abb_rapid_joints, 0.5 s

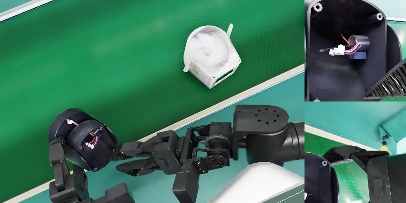R joints -24 -48 71 -123 20 12 19, 298 87 169, 27 83 -49, 72 16 67, 26. L joints -18 63 -75 -145 -19 71 8, 377 178 161, 80 -16 -58, -59 -7 -80, 82. Camera 183 50 1055, 23 -11 -97, -42 -91 0
T_ROB_R: MoveAbsJ [-24.5,-47.6,71.0,-123.2,19.9,12.3,19.3], vmax, fine, tool0;
T_ROB_R: g_MoveTo 26.0;
T_ROB_L: MoveAbsJ [-18.4,62.8,-74.7,-144.8,-18.5,71.3,7.9], vmax, fine, tool0;
T_ROB_L: g_MoveTo 81.8;

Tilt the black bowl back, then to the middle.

T_ROB_R: MoveAbsJ [-24.5,-47.5,70.9,-122.8,19.7,12.3,19.6], vmax, fine, tool0;
T_ROB_R: g_MoveTo 26.3;
T_ROB_L: g_MoveTo 41.0;
